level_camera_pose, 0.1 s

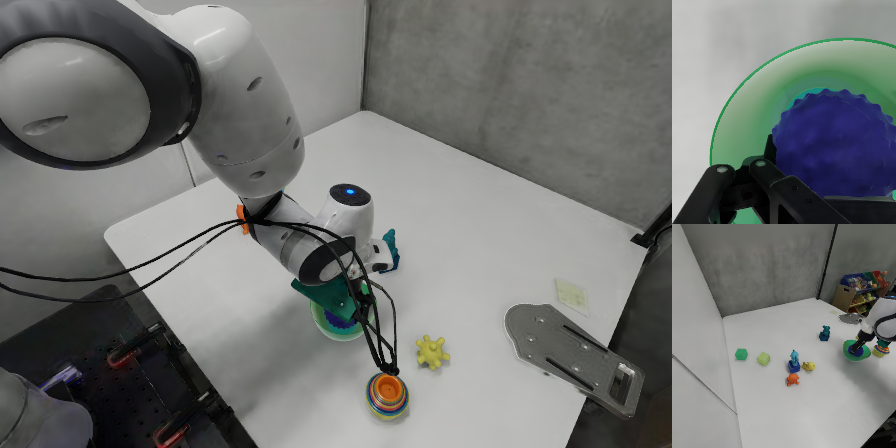R 31 692 439, 0 100 0, -81 0 59, 76. Camera 750, 2 69 72, 100 -2 0
R508673360500600500419500559076

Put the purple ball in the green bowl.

R508676360500600500419500559036
